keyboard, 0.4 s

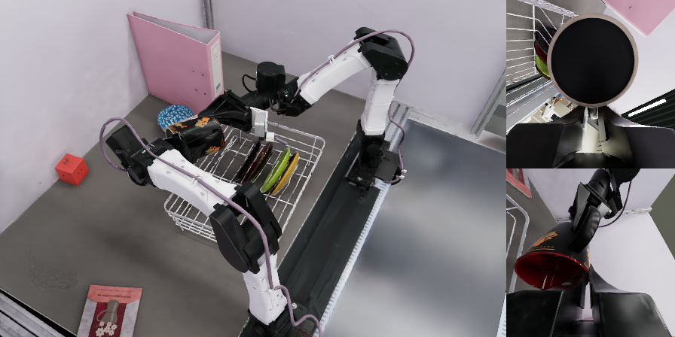R -114 742 761, -74 -7 -67, -1 -99 11, 6. L -127 752 692, 36 44 82, -30 -78 55, 19. Camera 1031, 0 78 63, 100 0 0

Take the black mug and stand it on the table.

R> f1 w1 l1 x6 L> a2 s1 z20
